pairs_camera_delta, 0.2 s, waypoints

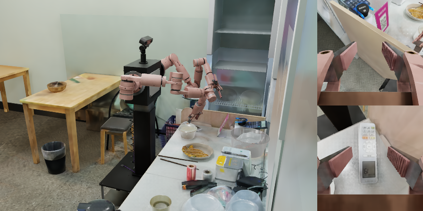R 252 108 2176, -21 66 73, 78 -34 53, 65. L 449 -67 2246, 24 89 -40, -94 11 -32, 49. Base. Camera 912, 0 -94 -34

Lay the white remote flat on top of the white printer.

R: position x=-2 y=+20 z=+12 rotation rx=-0.3 ry=-0.6 rz=-0.4 grip=+1 | L: position x=+0 y=+0 z=+0 grip=+1 | base forward=+0 left=+0 turn_left=+0.0
